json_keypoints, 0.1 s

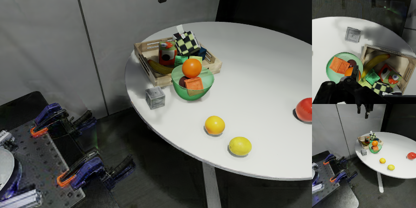R 502 17 360, 0 21 -98, 7 98 21, 88. Camera 158 -384 511, 47 52 -71, 74 -67 1
{"arm": {"points": [501.6, -8.0, 477.8, 498.0, -35.3, 349.1, 505.8, 69.9, 371.8]}}

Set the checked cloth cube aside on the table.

{"arm": {"points": [545.1, -15.7, 457.3, 543.5, -32.9, 326.8, 550.1, 70.3, 357.9]}}
